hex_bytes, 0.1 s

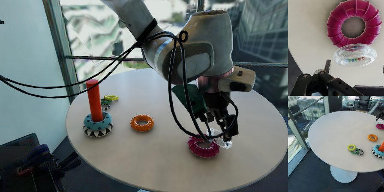R 224 355 419, 27 96 6, -19 -1 98, 88. Camera 415, -1 48 88, 100 2 0

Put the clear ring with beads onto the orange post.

8018098478068037F2000
